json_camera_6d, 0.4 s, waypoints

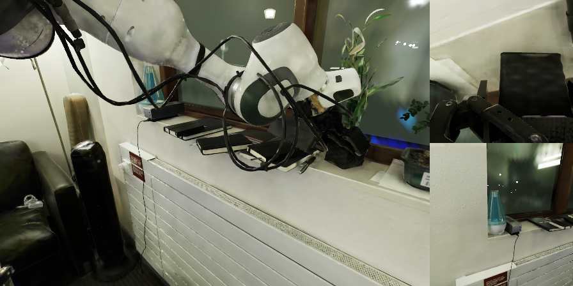R 311 22 557, 62 63 46, -34 -31 89, 88. Camera 250, -2 -94 -34
{"arm": {"position": [0.311, 0.022, 0.557], "rotation": [-0.703, 0.711, -0.021, -0.344, -0.313, 0.885], "gripper": 0.088}}

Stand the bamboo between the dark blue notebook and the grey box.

{"arm": {"position": [0.310, 0.022, 0.559], "rotation": [-0.712, 0.702, -0.012, -0.331, -0.321, 0.887], "gripper": 0.047}}
